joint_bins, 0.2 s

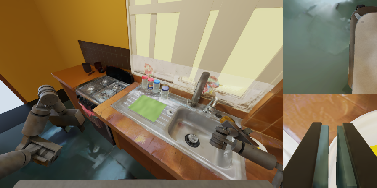R joints 127 -58 28 90 -6 -121 -64, 385 -641 244, 15 -87 -47, -99 -17 0, 3. L joints -128 -79 115 -112 -39 139 -44, 402 401 292, -2 -2 -100, -2 -100 2, 82. Torso joints 59. Base. Camera 71 2 809, 80 0 -60, 0 -100 0

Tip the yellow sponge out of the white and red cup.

135 127 129 137 129 119 121 0 128 128 128 128 128 128 128 255 128 128 128 128
